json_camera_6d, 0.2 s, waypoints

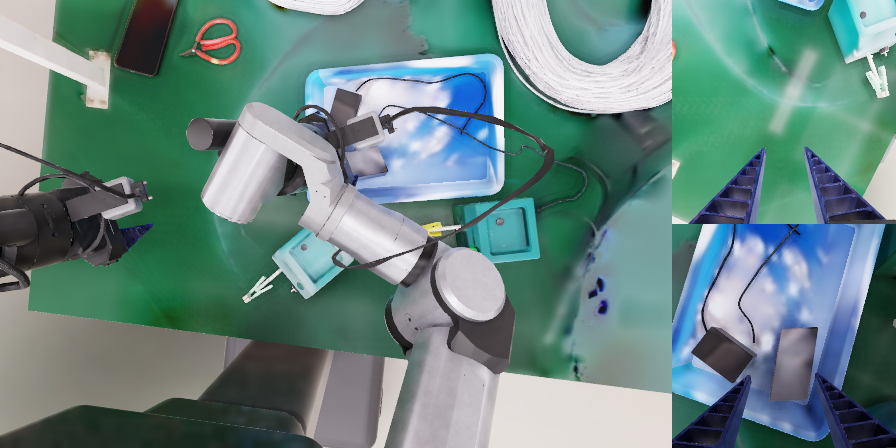R 19 -110 785, 44 -18 88, 37 93 0, 66. L -288 -17 723, 41 -16 90, 35 94 1, 41. Camera 868, -7 3 -100
{"right": {"position": [0.019, -0.110, 0.785], "rotation": [0.815, -0.323, -0.480, 0.371, 0.929, 0.004], "gripper": 0.066}, "left": {"position": [-0.288, -0.017, 0.723], "rotation": [0.842, -0.310, -0.441, 0.348, 0.938, 0.006], "gripper": 0.041}}

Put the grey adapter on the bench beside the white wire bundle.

{"right": {"position": [0.022, -0.098, 0.785], "rotation": [0.862, -0.135, -0.489, 0.162, 0.987, 0.012], "gripper": 0.065}, "left": {"position": [-0.287, -0.018, 0.722], "rotation": [0.842, -0.311, -0.441, 0.350, 0.937, 0.006], "gripper": 0.042}}
